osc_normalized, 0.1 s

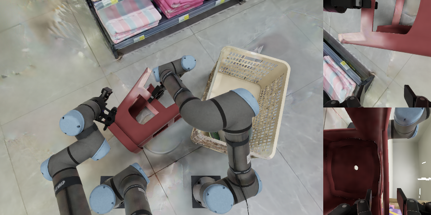R 484 56 289, -72 67 -18, -13 13 98, 43. L 451 253 444, 59 -10 -80, -67 49 -56, 66. Camera 149 -4 1271, 29 0 -96, 0 -100 0

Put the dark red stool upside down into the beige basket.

[0.000, 0.000, 0.000, 0.000, 0.000, 0.000, 0.94, 0.000, 0.000, 0.000, 0.000, 0.000, 0.000, -0.50]
